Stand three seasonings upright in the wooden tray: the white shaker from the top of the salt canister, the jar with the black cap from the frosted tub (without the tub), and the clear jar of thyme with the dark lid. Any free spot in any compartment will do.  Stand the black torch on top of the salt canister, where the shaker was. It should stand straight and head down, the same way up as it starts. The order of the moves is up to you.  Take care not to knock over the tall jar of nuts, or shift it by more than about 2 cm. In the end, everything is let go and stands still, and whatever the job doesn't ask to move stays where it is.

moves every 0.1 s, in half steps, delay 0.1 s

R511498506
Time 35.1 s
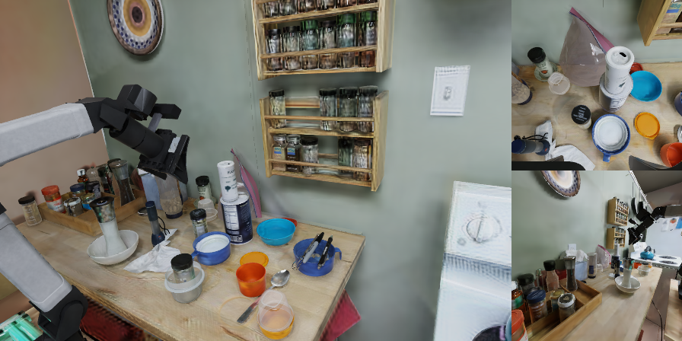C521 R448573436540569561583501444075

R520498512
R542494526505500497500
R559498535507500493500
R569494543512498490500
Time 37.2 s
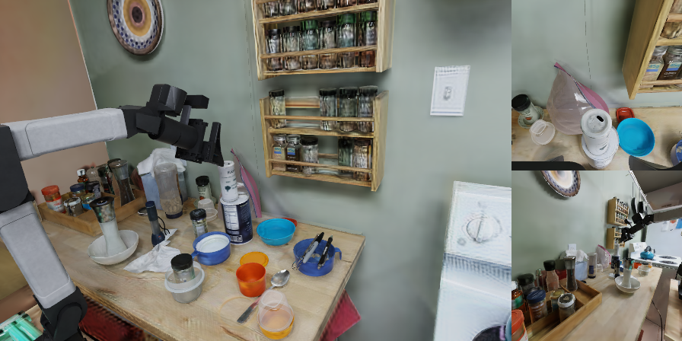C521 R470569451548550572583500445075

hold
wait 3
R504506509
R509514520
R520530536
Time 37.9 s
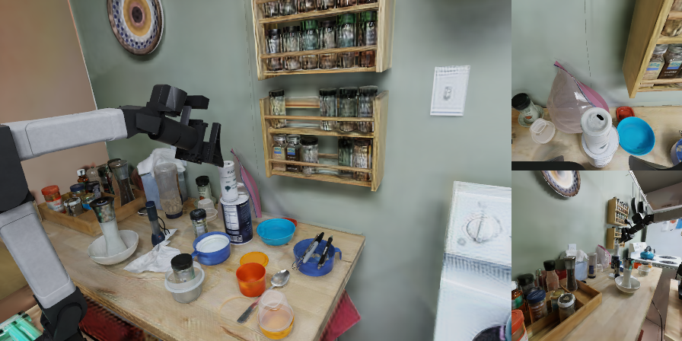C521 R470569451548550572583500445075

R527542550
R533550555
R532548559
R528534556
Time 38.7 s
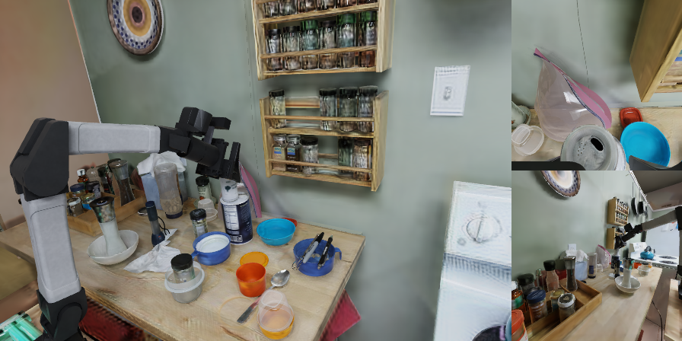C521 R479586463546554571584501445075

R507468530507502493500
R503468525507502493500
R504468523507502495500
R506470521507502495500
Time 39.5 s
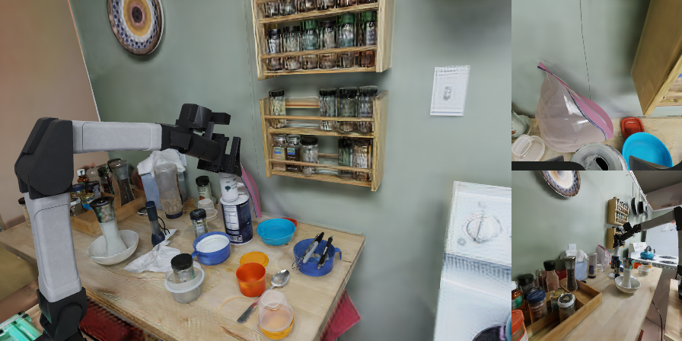C521 R480582466547550572584500445075

hold
hold
hold
hold
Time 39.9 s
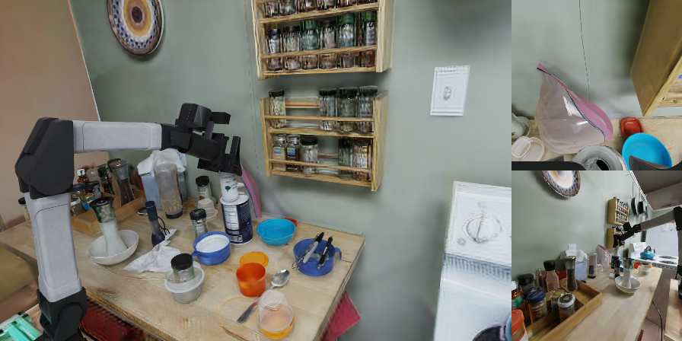C521 R480582466548550572583500445075

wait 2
R500500500500500500494
R500500500500500500494
R500500500500500500489
R500500500500500500489
R500500500500500500489
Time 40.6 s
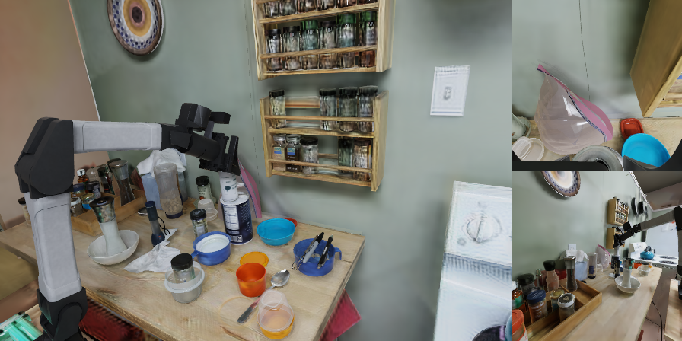C521 R480582466548550572583500445053

R500500500500500500489
R500500500500500500489
R500500500500500500489
R500500500500500500494
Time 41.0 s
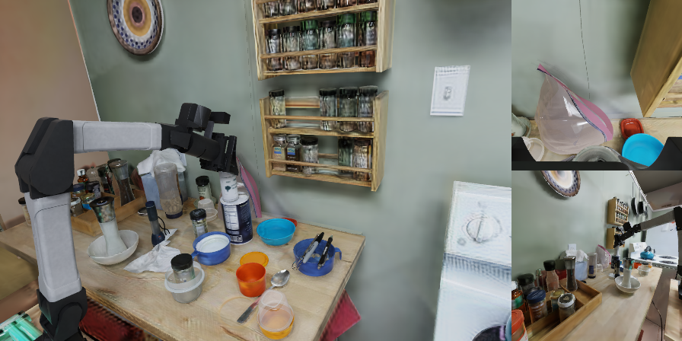C521 R480582466548550572583500445046

R500500500500500500489
R500500498500500500494
R500500498500500500494
R500488498500500500494
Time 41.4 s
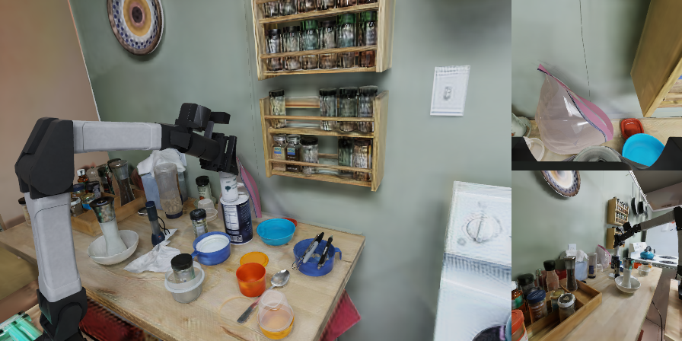C521 R480582466548550572583500445046

R500474498500500500504
R496450499
R494428501
R473428501
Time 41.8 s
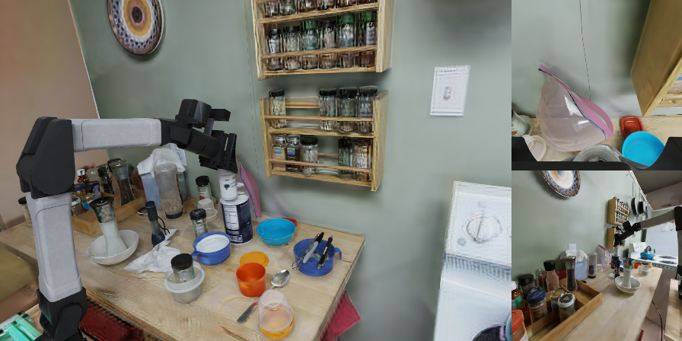C521 R479578466547552571583500445046

R455440504505498497500
R418468501
R399468497507496497500
R371470494509498498500
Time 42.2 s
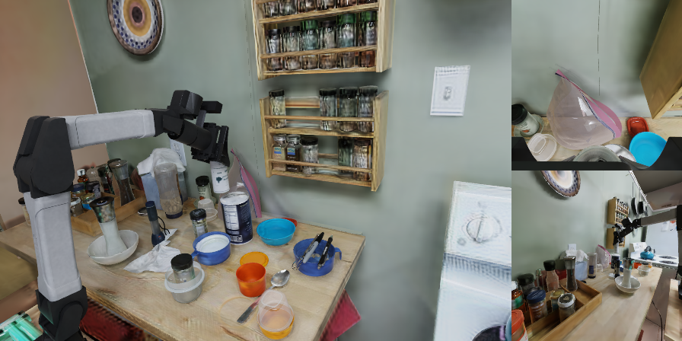C521 R469575469545553572585500447046

R356482498506500499500
R350496507504502501500
R353504511502502500500
R363504517502506500500
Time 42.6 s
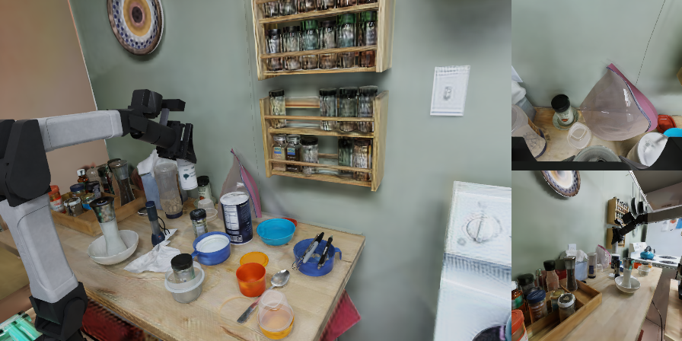C521 R442573474540551576588500453046

R368502518502508500500
R373506525504508501500
R378512534502510502500
R385526548502510502500
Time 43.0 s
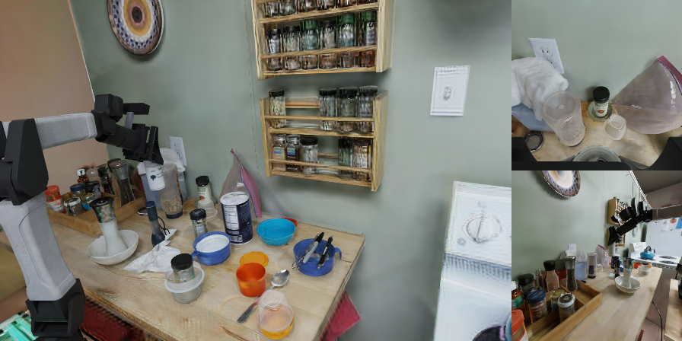C521 R417574480537551578590500456046

R387530558502510500500
R391534561504508501500
R393534563506508501500
R396538566506506501500
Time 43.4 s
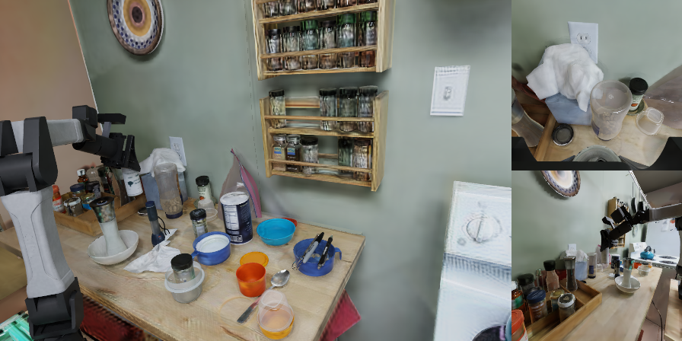C521 R395583491536553577591499458046

R398540568508506501500
R409538564508506501500
R418536558506506501500
R434526549506506501500
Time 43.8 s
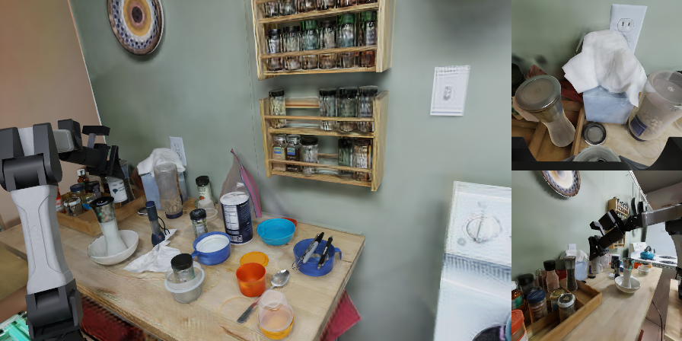C521 R376593503535552578591500459046

R448520541506504501500
R464512528
R476508520
R490500510
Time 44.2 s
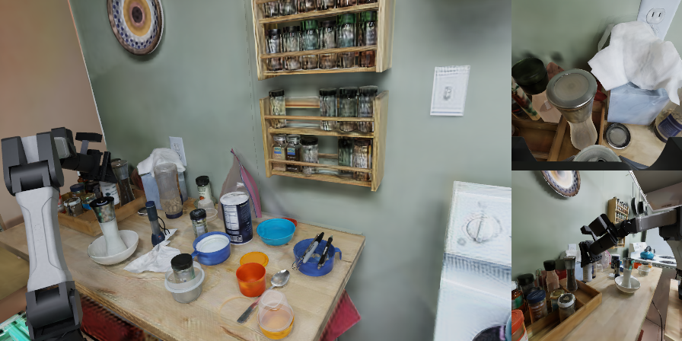C521 R368598509535551579591501458046

R497496504
R502492500
R502492500
R502494500
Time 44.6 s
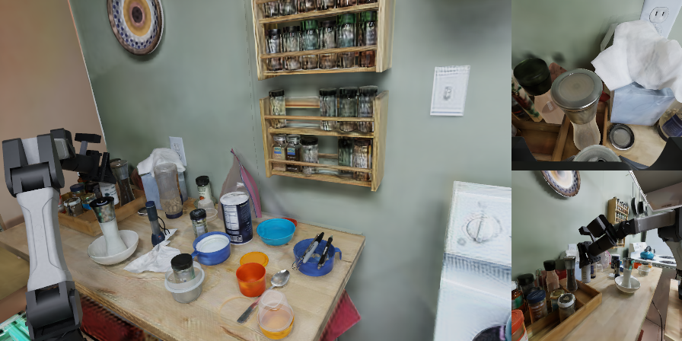C521 R368597510536550579591502458046

R502496498
hold
hold
hold
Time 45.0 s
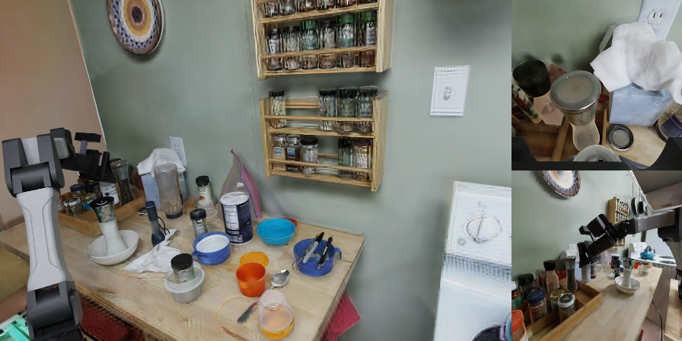C521 R368597510537550578590501457046

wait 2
R492500511
R486500522502502498500
R479502535504504499500
R477508536502506498500
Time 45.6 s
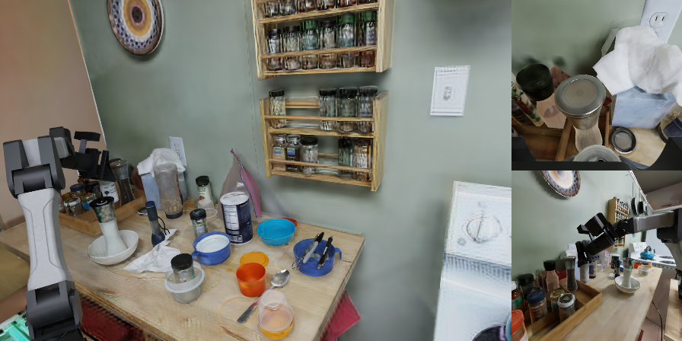C521 R365597514538549579590501456046

R481520535502506498500
R486528532504508499500
R494540519502506498500
R498548510
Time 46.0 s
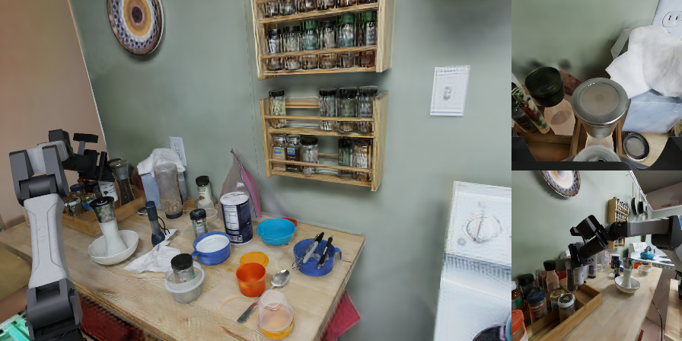C521 R363600518540548578589501454046

R499552506
R502562500
R503562494493500497500
R500562500491500496500
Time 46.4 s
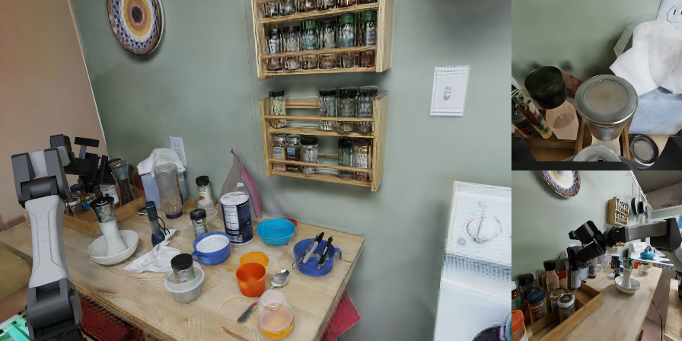C521 R362604520540545580588504453046

R495558503493500497500
R492550509494500497500
R492530511
R494512511
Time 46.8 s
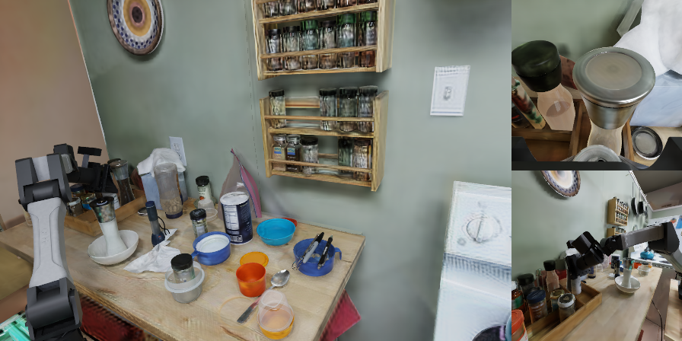C521 R361613521541548578588500453046

R500504510
R502508511
R502516511
R504522513
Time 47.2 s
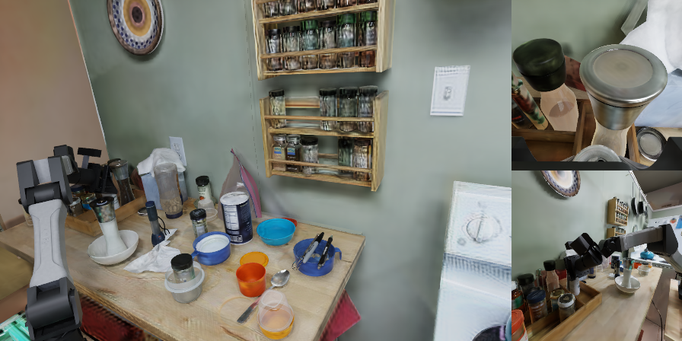C521 R360613522541547578588501453046

R504518509
R507510507
R505504505
R507504505
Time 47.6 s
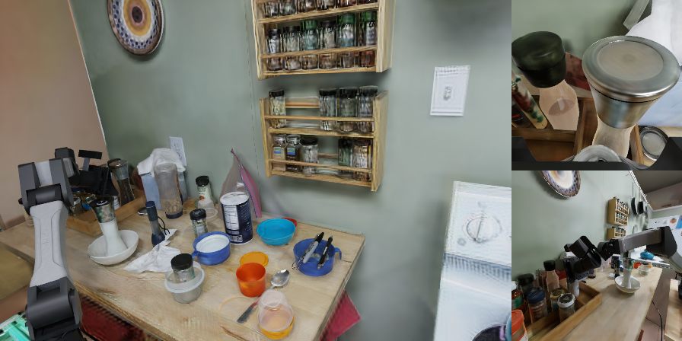C521 R360615523541547578588501453046

R507504505
R507504505
R507504505
R504504503
R502504500
hold
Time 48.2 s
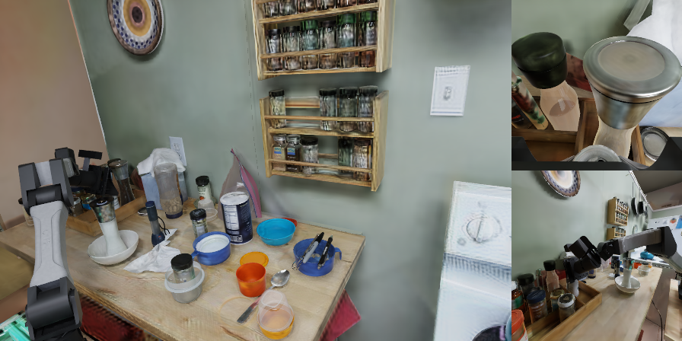C521 R360615523541547578588502453046

R502504500
R502504498
R502504498
hold
R502504498
R502504498
R502504498
hold
R500504498500500500517
R500504498500500500517
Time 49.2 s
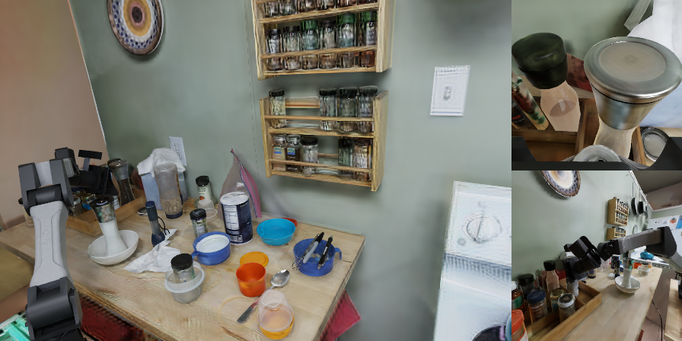C521 R360614524540546579588502453058

R503506496498500500511
R503506494
R503502496
R503502496
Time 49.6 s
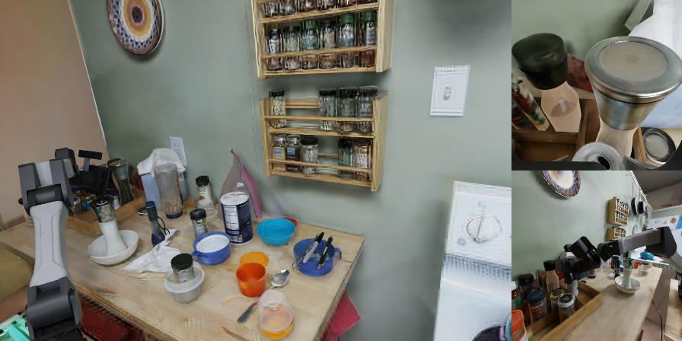C521 R360615524540546579588502453061

hold
R496490491
R488476486
R481450472
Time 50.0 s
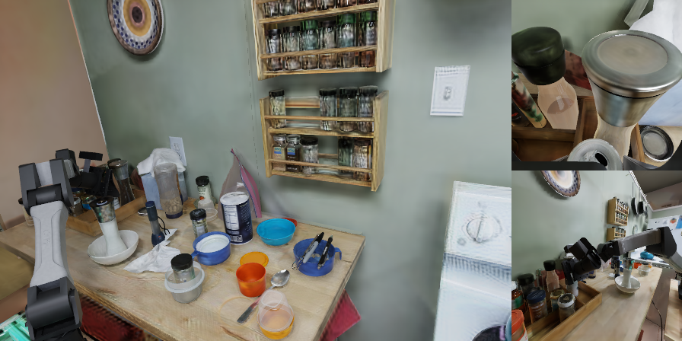C521 R360617522541548577588499453061

R472422462
R478392455509500506500
R481374452515500507500
R513380454515502507500
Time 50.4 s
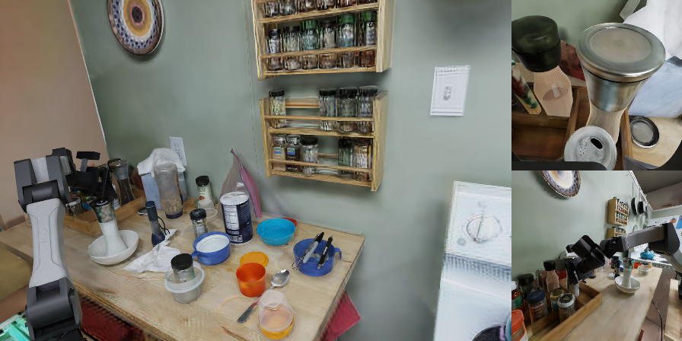C521 R360609514541551576589497455061

R545398455513504505500
R580422454511504504508
R609440451508504501508
R632448445504502501508
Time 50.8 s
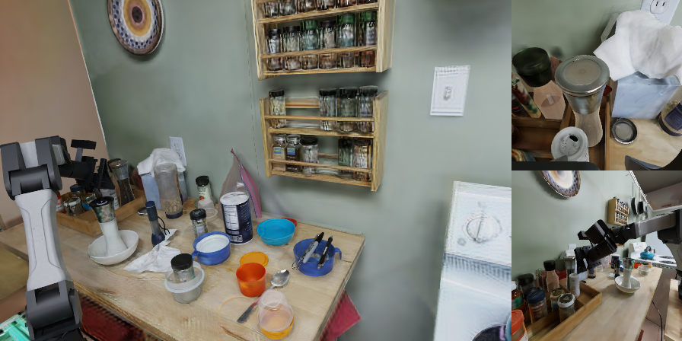C521 R370601507541549577588500453071

R635450442
R626450436504496503500
R618454433504492503500
R613460429504492501500
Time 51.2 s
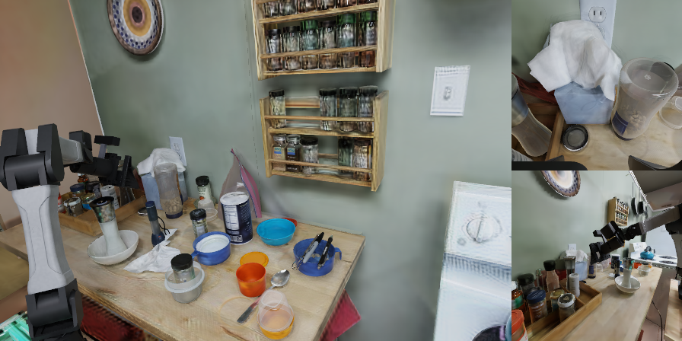C521 R395597495544550575586500449073

R611466427504490501500
R610472423502490500500
R608474420502490500500
R604478420502490500500
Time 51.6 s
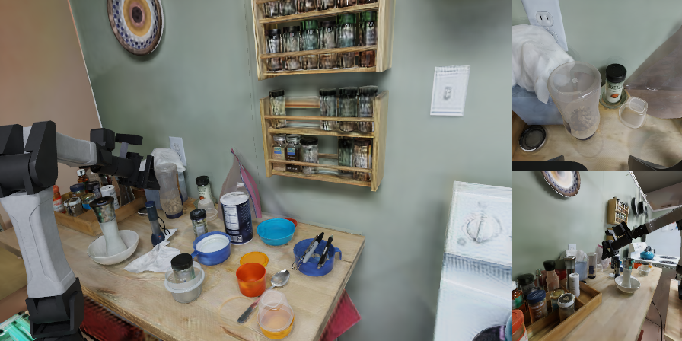C521 R418596481545551574586500448073

R601482419504488499500
R593492416504488499500
R587502414502486498500
R566514419502486498500
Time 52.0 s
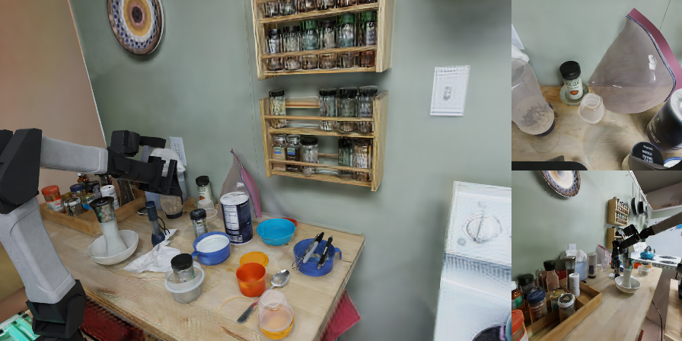C521 R440597462546551573584500446073

R550522426502486498500
R522528439502484498500
R507530450504486499500
R494522468504488499500
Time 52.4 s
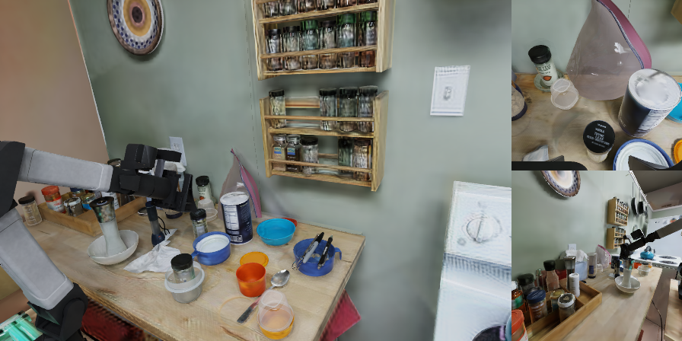C521 R446604451544552573586500448073

R490516480504490499500
R491500494507492497500
R496488501507496497500
R497482506507496497500
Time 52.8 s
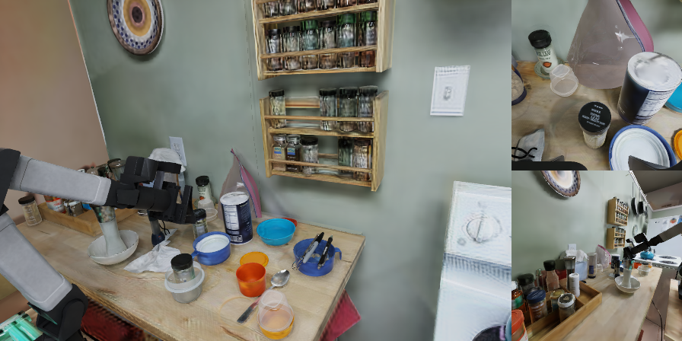C521 R445608448541552574587500451073

R499480506507498497500
R501480506507498497500
R501482506505498497500
R501486504
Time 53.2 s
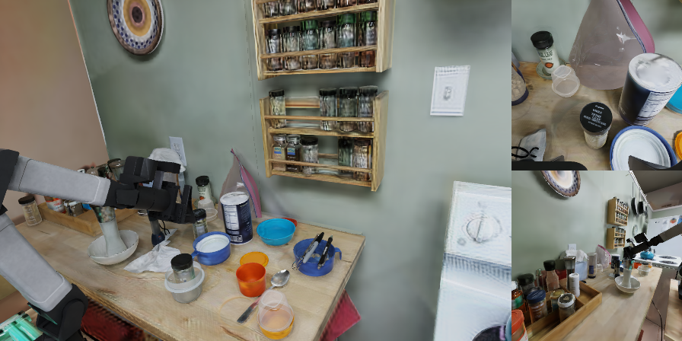C521 R445607448541551575588500452073

R501490504
R501490504
R501492504
R501492504
R501494504
R501492504
R502494502
R502494502
R501494504
R502494502
R502494502
R502494502
R502494502
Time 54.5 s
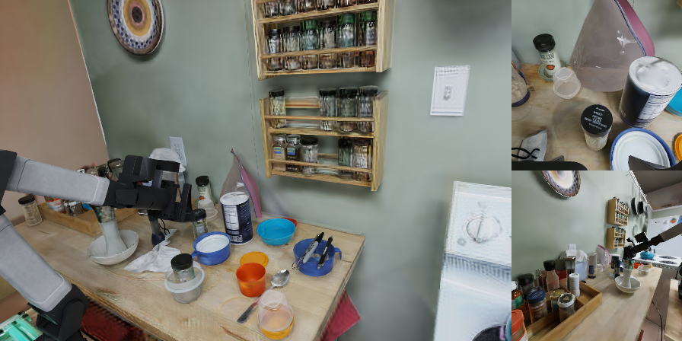C521 R445606448541550576588500452073

hold
hold
hold
hold
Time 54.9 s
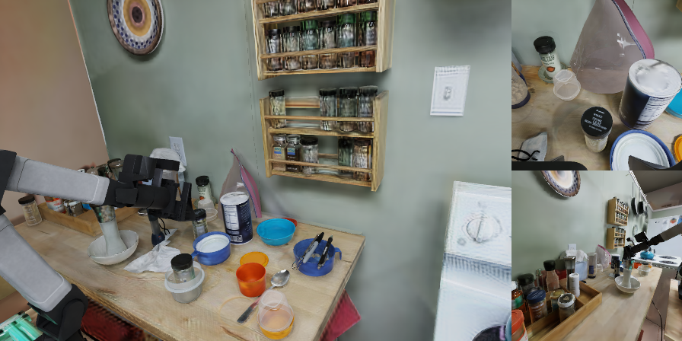C521 R445605449541550576588500452073

R506508509
R511514518
R520528536
R526546544
R528558548493500505500
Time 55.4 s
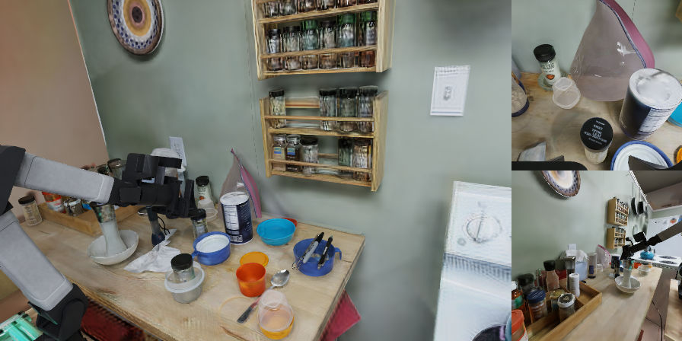C521 R448606454542547578588500452073

R528558548495500503500
R525552543
R522548537495502503500
R516542525493502505500
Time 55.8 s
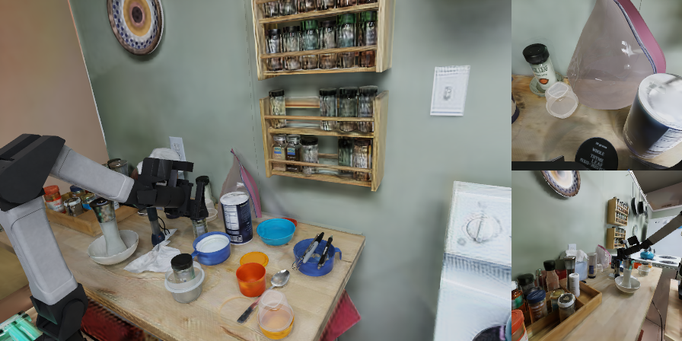C521 R453612463542548577588500453073

R513536519493502503500
R508528510
R504526503
R502524500
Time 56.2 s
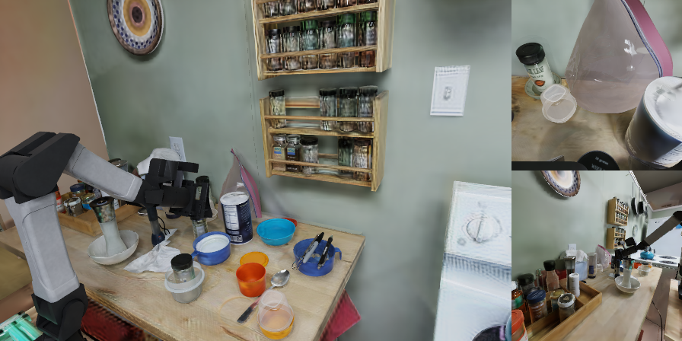C521 R454613465542548577588500453073

R502524498
R502524498
R500526498
R500522498
R500512498
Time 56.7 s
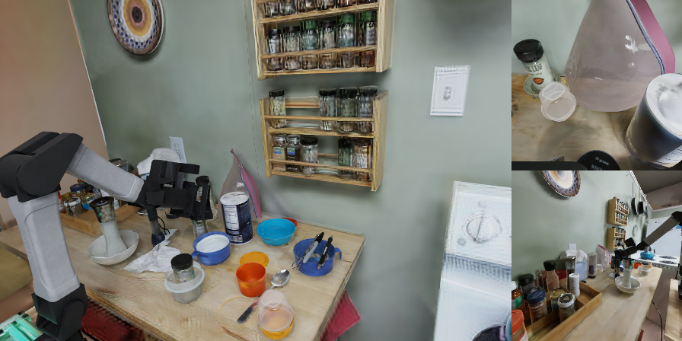C521 R454616465541549577588500453073

R500506498
hold
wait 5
R500502498500500502494
R500502498500500502494
